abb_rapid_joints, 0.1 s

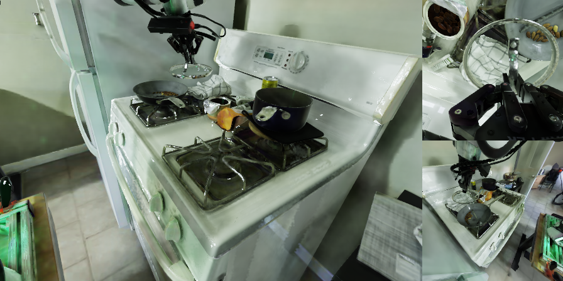R joints 9 16 19 -97 -9 137 -2, 669 316 188, 36 16 -92, -52 85 -5, 16. Camera 229 -370 344, 54 65 -53, 79 -61 5
MoveAbsJ [8.8,16.5,18.6,-97.1,-8.8,136.9,-2.1], vmax, fine, tool0;
g_MoveTo 16.3;

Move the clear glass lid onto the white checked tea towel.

MoveAbsJ [10.1,23.6,16.6,-88.5,-14.7,137.9,-2.1], vmax, fine, tool0;
g_MoveTo 0.4;
